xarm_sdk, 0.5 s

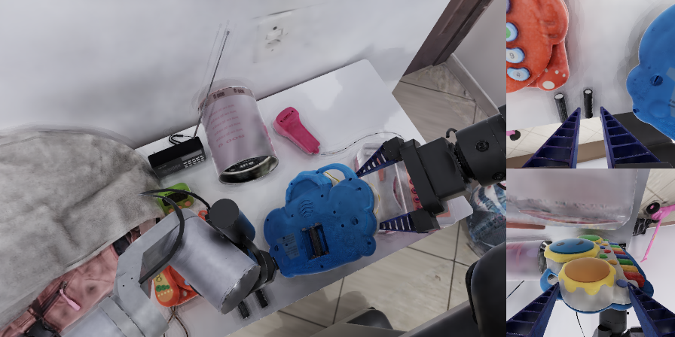R 263 -48 162, 15 69 -71, -98 21 0, 88. L 226 178 43, -9 -18 -98, 3 -98 18, 27. Camera 186 199 746, 33 -15 -93, -42 -91 0
right.set_servo_cartesian([263.5, -48.1, 162.2, 179.8, 45.0, -102.4])
right.set_gripper_position(722)
left.set_servo_cartesian([226.0, 177.8, 43.3, 169.7, 5.6, 0.7])
left.set_gripper_position(223)

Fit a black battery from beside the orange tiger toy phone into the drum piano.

right.set_servo_cartesian([263.5, -48.2, 162.2, 179.8, 45.0, -102.3])
right.set_gripper_position(385)
left.set_servo_cartesian([225.8, 177.3, 33.1, 171.2, 5.6, 0.1])
left.set_gripper_position(232)
